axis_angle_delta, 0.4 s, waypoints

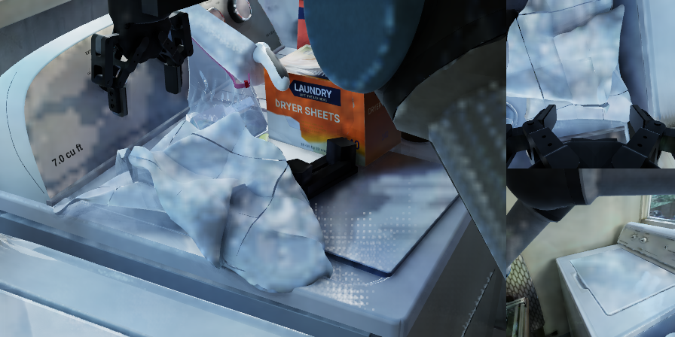R 776 -303 166, -2 1 -100, 17 98 1, 85. Camera 205 435 567, 43 -76 -48, -87 -49 0

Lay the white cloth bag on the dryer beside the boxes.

position: 0.1 0.0 0.4; rotation: -0.50 -0.86 0.00 0.3; gripper: 8.5
